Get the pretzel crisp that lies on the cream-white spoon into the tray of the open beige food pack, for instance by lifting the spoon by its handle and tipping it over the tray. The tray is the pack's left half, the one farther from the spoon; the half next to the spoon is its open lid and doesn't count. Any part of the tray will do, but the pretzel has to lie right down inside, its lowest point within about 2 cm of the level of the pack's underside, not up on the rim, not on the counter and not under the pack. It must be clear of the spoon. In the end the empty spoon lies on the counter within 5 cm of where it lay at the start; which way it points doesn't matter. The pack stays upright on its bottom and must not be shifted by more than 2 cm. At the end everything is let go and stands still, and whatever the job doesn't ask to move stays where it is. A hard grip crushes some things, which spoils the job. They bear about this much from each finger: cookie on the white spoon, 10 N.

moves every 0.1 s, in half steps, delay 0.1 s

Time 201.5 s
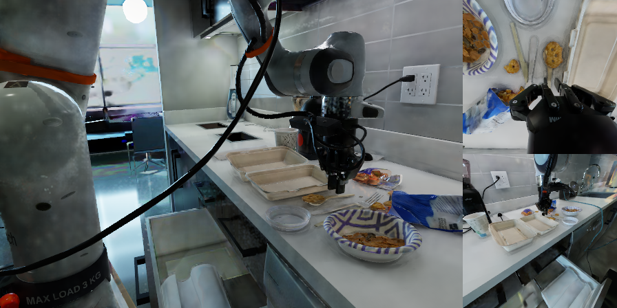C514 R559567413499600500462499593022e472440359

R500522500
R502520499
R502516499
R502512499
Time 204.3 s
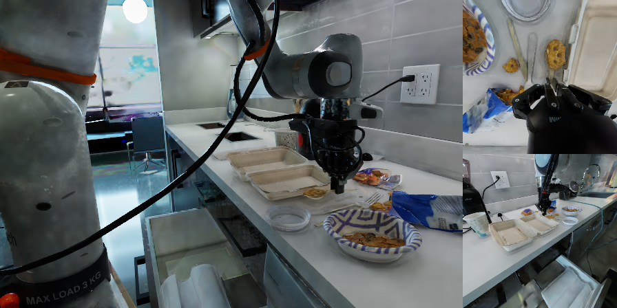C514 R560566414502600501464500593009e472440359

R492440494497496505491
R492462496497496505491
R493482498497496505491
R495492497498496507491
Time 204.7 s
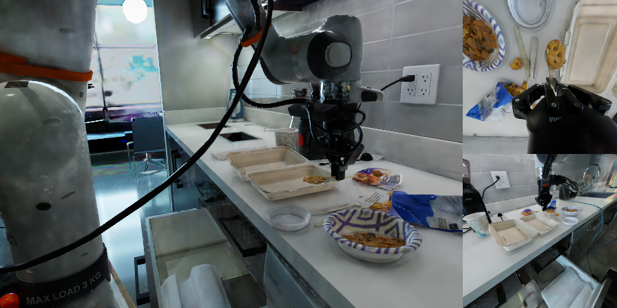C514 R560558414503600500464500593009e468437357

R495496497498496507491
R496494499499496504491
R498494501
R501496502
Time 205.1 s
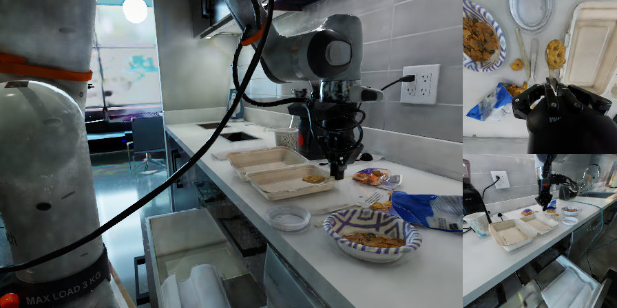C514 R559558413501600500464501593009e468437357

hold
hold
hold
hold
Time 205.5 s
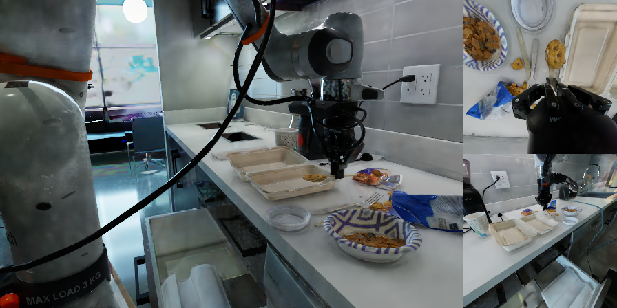C514 R559557413501600499462501593009e468437357

hold
hold
hold
hold
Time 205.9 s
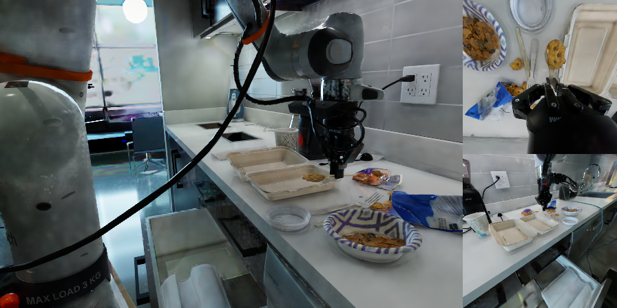C514 R559557413500600500463500593009e468437357

R496494514
R492486526
R484480554
R473476578
R477480569
R475484576
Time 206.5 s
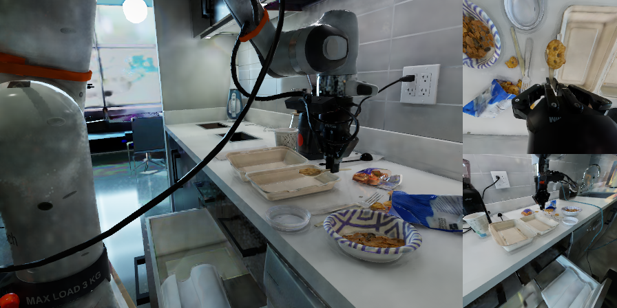C514 R557554420500600501461500592009e467437358

R476490580498506501491
R475492589498508501491
R482496573498508501491
R483500575498506501491
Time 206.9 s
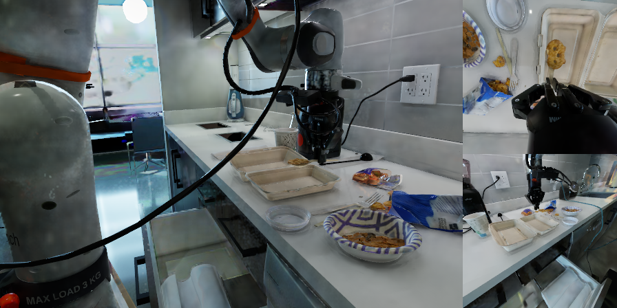C514 R552551431500600501462499592009e467438361

R484502579496506499491
R481502589496506499491
R486502572496506499491
R487504574497506497491
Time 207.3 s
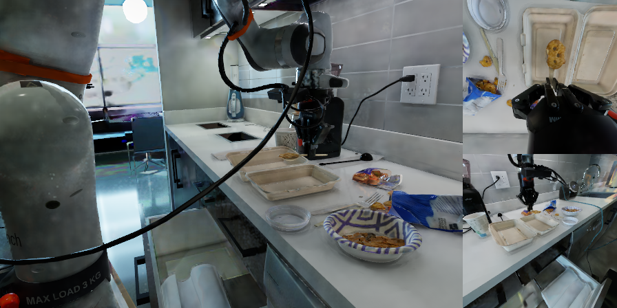C514 R549550442499600502463498593009e468440365

R488506578496506495491
R485506587497506492491
R489508569496504493491
R488510571498504488491
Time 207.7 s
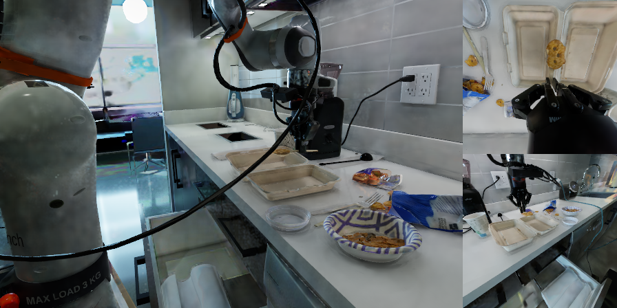C514 R545550453499600503464497593009e469442369

R489514575499504484491
R487514587502506480491
R484518598505504477491
R486522597505504477491
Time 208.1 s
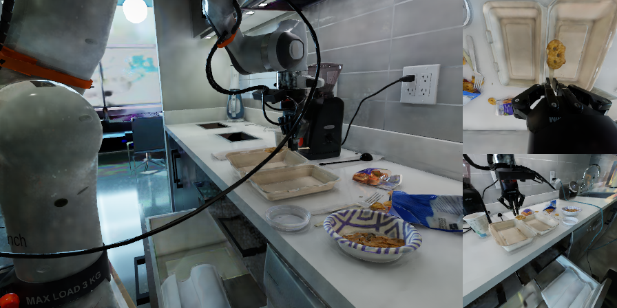C514 R541551463504600503464499593009e469444373

R494522576504504480491
R500522563503504484491
R506520555504504486491
R511518540509504476491
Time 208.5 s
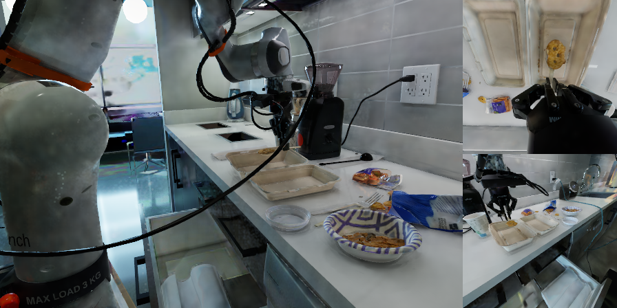C514 R538553473510599504464500593009e468446377

R514518529513502464491
R513518519516502454491
R504514507518502452491
R501502502518502452491
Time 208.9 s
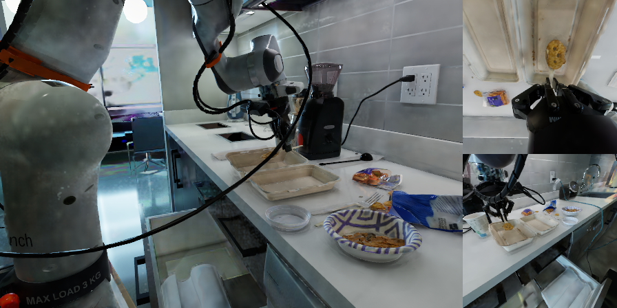C514 R541556479526596509465501594009e467447379

R497486499519500456491
R503472501518500460491
R508464504518500465491
R501472502515498476491
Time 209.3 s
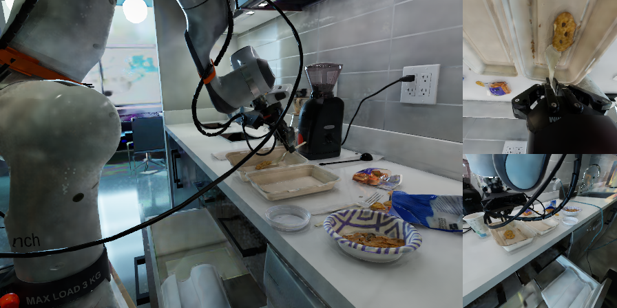C514 R545555480547587514466503594009e463445381

R490482501511498488491
R481492500509498495491
R479494501506496498491
R477496501506496498491
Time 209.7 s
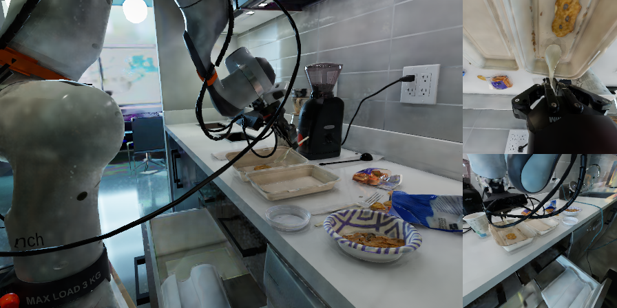C514 R547553480554583517467502594009e461445380

R477496501506496498491
R481498500
R487498498
R493498498
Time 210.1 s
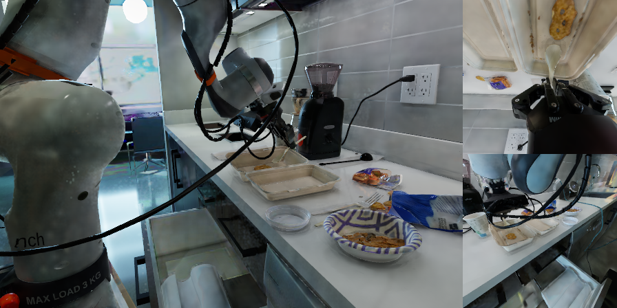C514 R545553480554582519466501594009e460444380

hold
hold
hold
R503502503
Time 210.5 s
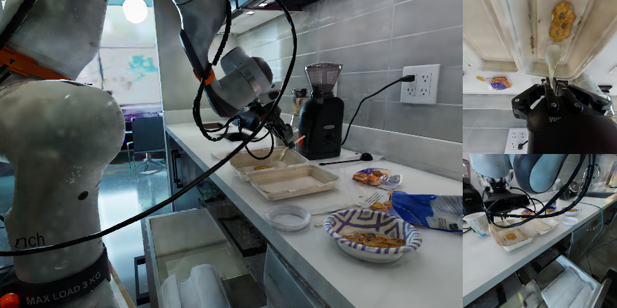C514 R544552480554582520466500594009e460443379

R503502503
R503502503
R503502503
R503502503
R503502503
R503502503
R503502503
R503502503
R503502503
R503502503
R503502503
R503502503
R507488483496500508491
R509474463493500517491
R512470435489498525491
R508464411487498530491
R501464401485496530491
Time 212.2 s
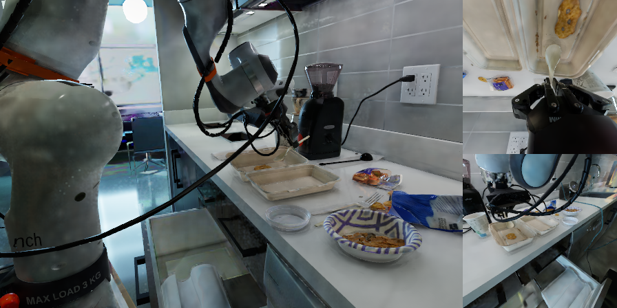C514 R548551476549586518466499594009e461443377

R489472392484496535491
R482478390485494537491
R477484394486494534491
R477488394486494534491
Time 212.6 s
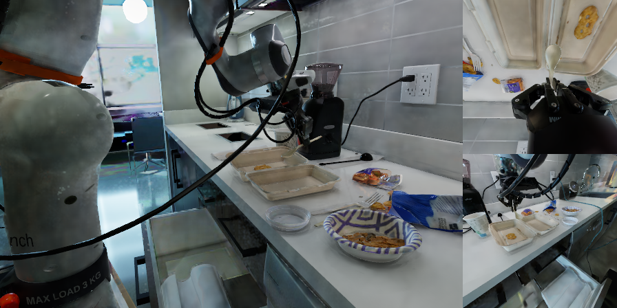C514 R553547462536593513466500594009e463440370

R477492394487494536491
R477492400487494536491
R480494401489494537491
R480494403489494537491
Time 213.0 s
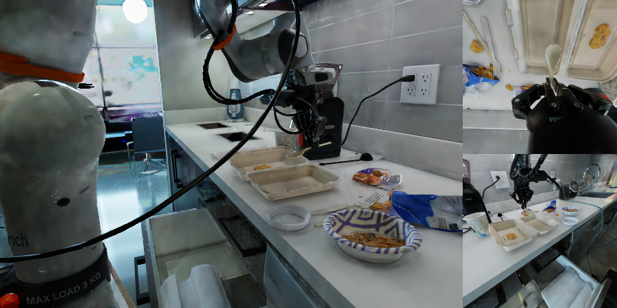C514 R555547447522597506465502594009e463438365

R483492411491494537491
R486496414493494530491
R487500416496494525491
R486504418496494520491
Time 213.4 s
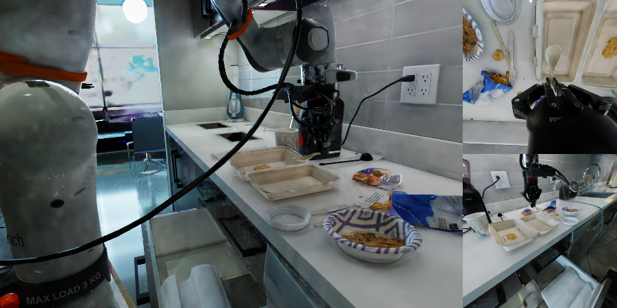C514 R557548432508600501464502593009e465437362

R486516418499496517491
R484530419502496512491
R480536422503496509491
R477550442504496507491
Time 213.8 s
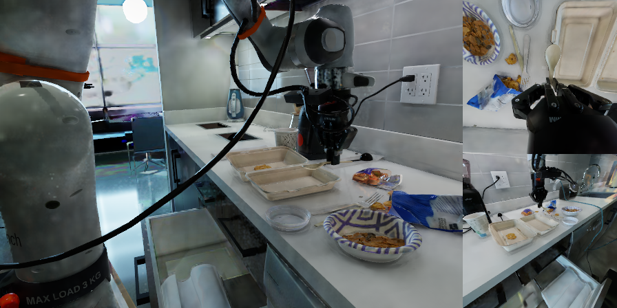C514 R559552420503600498464503593009e467437360

R477554463506496504491
R477556480506496504491
R479548492506498504491
R483542499506498504491
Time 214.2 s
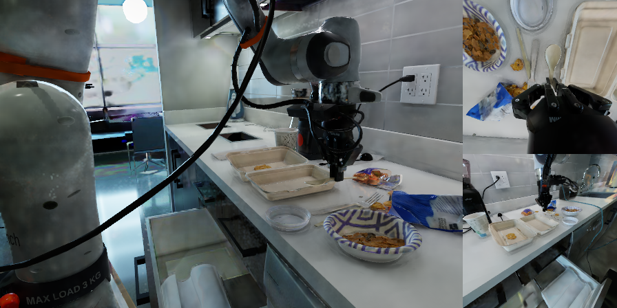C514 R558560413502600497463503593009e468438359

R486536503506498504491
R487532504507498502491
R487528504507498502491
R487522504505498503491
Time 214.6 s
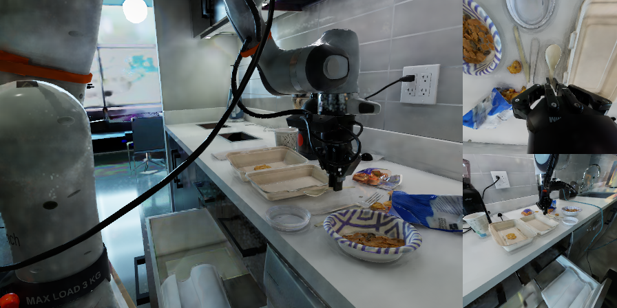C514 R558565413501600497463503593009e470439360

R486520503506498504491
R487518504506498504491
R487518504505498503491
R489516504505498503491
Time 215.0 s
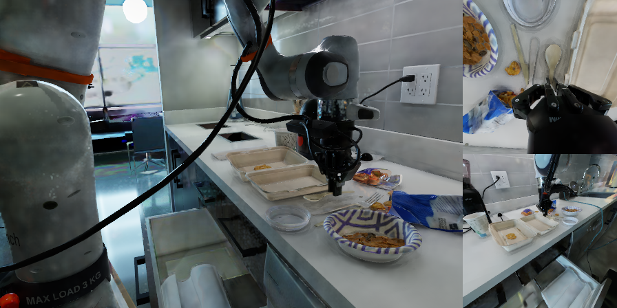C514 R558568413501600497463503593009e471440361

R487512504505498503491
R486508503505498503491
R486504503505498503491
R486502503505498503491
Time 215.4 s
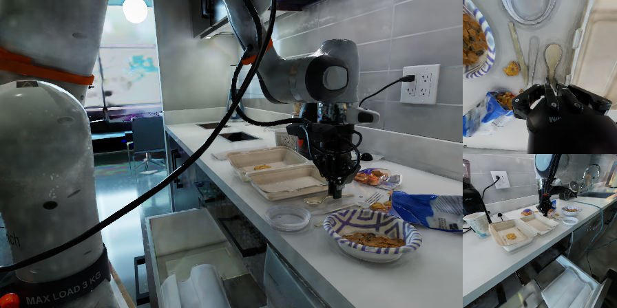C514 R558570413501600497463503593009e472440361

R486502503505498503491
R486502503505498503491
R488500502
R490498501
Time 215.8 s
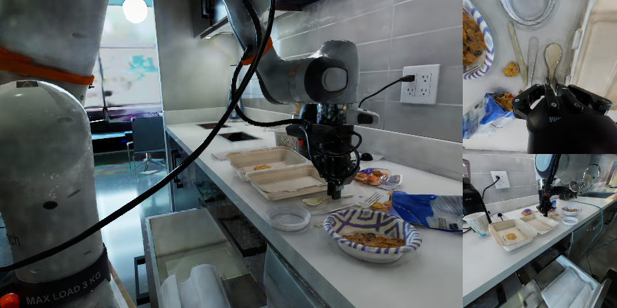C514 R557570413501600498462502593009e472440361

R494496500
R494496500
R494496500
R496496499
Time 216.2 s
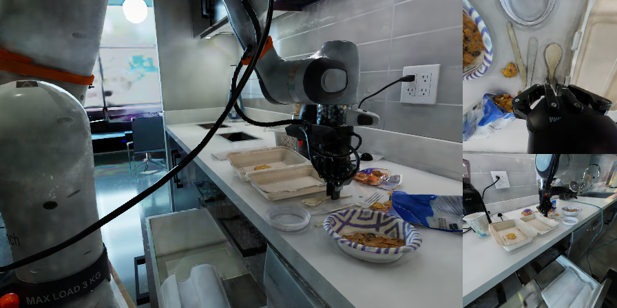C514 R557570413500600500462501592009e472440361

R496496499
R498496501
hold
hold
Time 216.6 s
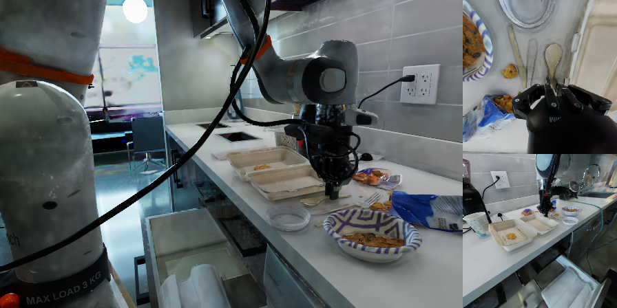C514 R556570413500600500462500592009e471440361

hold
hold
hold
R502500499500500500514
R502500499500500500508
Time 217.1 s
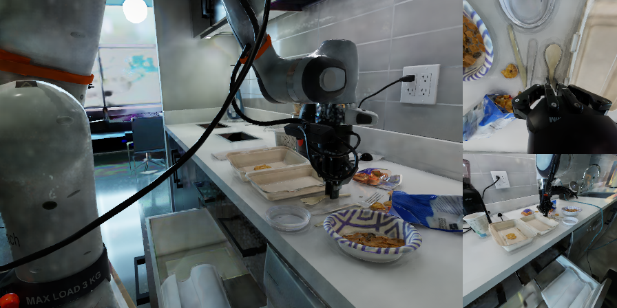C514 R556570413500600500462500592009e471440361

R500500500500500500507
hold
hold
hold
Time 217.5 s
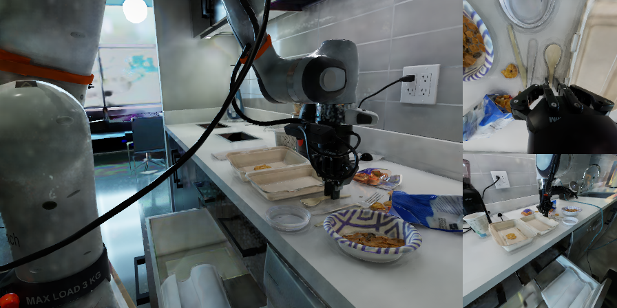C514 R556570413500600500462500592016e471440361

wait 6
R500488500
R500476500
R500444500
R499416498
R495388497499500503533
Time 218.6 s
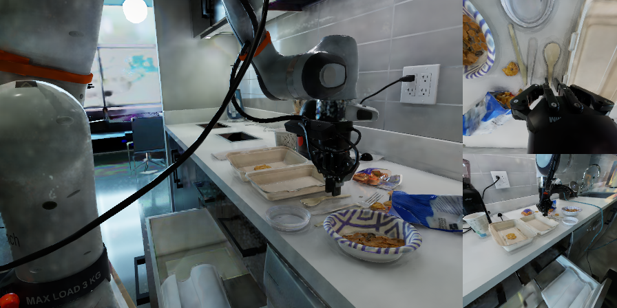C514 R557566413502600501462500592016e469439360

R494370496497500505533
R494376496497500505540
R494390496497500505540
R494432496497500505540
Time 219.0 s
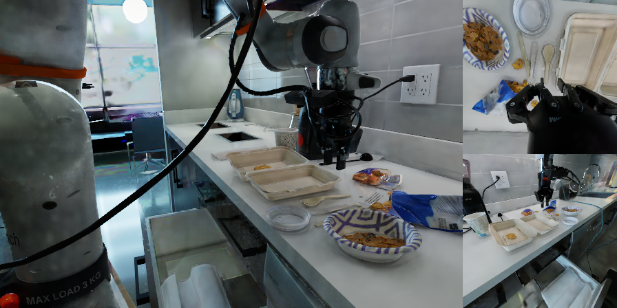C514 R557549414502600501462500592041e463435355

R494466496497500505539
R497492497496500506531
R497502497496500506522
R497504499496500506514
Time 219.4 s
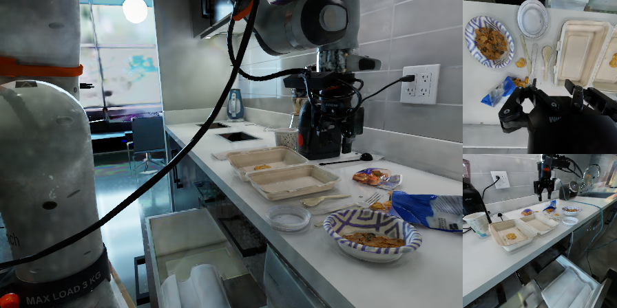C514 R557542413502600502462499592075e460433353

R499504498496500506505
hold
R507502502
R508502504
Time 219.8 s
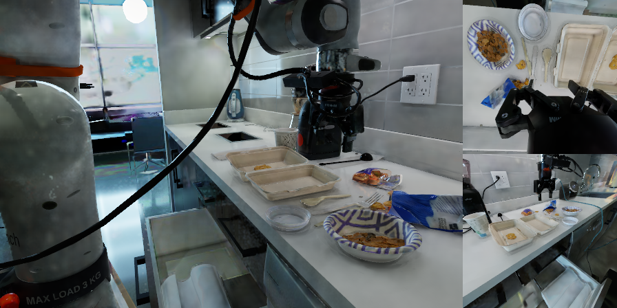C514 R556542413500600500462500592084e460433354

R507502502
R504502501
hold
hold
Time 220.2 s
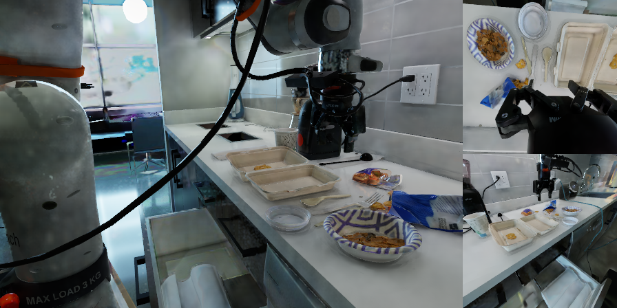C514 R556543413499600500462500592084e461434354

hold
hold
hold
hold
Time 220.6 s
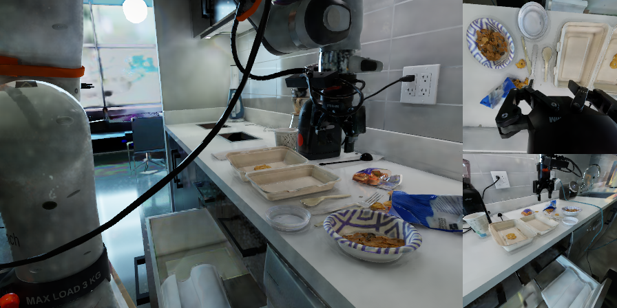C514 R557543413499600500462500592084e461434354

hold
hold
hold
hold
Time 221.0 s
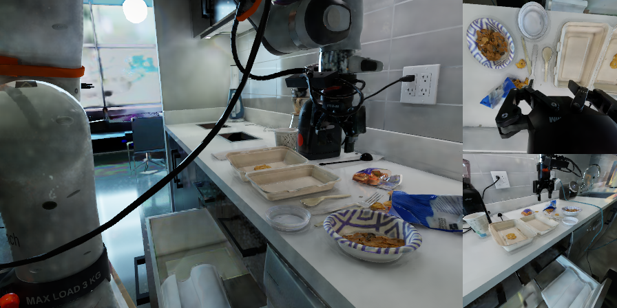C514 R557543413499600500462500592084e461434354

hold
hold
hold
hold
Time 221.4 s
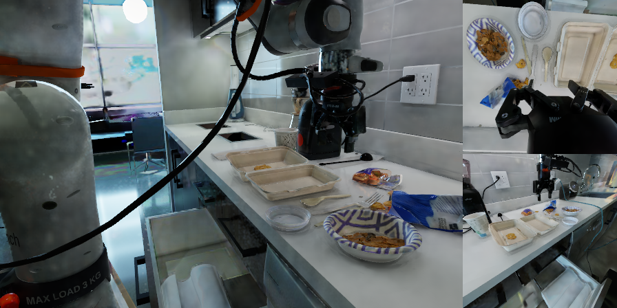C514 R557543413499600500462500592084e461434354

done
